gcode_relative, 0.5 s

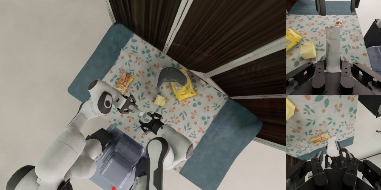R 443 61 301, -2 70 -71, -94 23 26, 55. L 449 148 223, 0 -71 -70, -100 0 0, 28. Camera 518 121 1217, 3 3 -100, 56 -83 0

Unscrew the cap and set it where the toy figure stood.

T1 G91 G1 X-0.2 Y13.8 Z-14.4 A0.2 B0.0 C0.0 S55.2
T2 G91 G1 X1.3 Y-0.1 Z-0.4 A-0.1 B0.2 C0.0 S0.4
